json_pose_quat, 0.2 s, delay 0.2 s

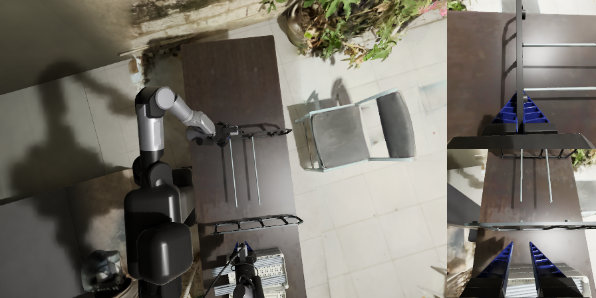R 320 -178 208, -1 55 -84, 100 1 0, 37. L 314 368 127, 50 -4 -87, 0 -100 5, 9. Camera 277 219 1428, 0 6 -100, 100 -10 -1
{"right": {"position": [0.320, -0.178, 0.208], "rotation": [0.204, -0.674, -0.682, -0.201], "gripper": 0.037}, "left": {"position": [0.314, 0.368, 0.127], "rotation": [0.023, 0.966, 0.007, 0.257], "gripper": 0.009}}

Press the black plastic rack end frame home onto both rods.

{"right": {"position": [0.320, -0.184, 0.206], "rotation": [0.204, -0.673, -0.682, -0.202], "gripper": 0.038}, "left": {"rotation": [0.023, 0.966, 0.007, 0.258], "gripper": 0.000}}
